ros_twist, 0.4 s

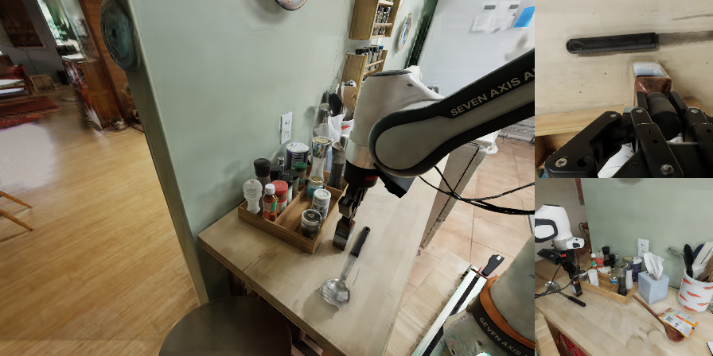R 331 55 119, 0 0 -100, -23 97 0, 27. Camera 105 481 533, 67 -48 -57, -58 -81 0

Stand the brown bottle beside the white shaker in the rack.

twist: {linear: {x: 0.001, y: -0.003, z: 0.124}, angular: {x: 0.00, y: 0.01, z: 0.00}}
gripper: {position: 0.000}
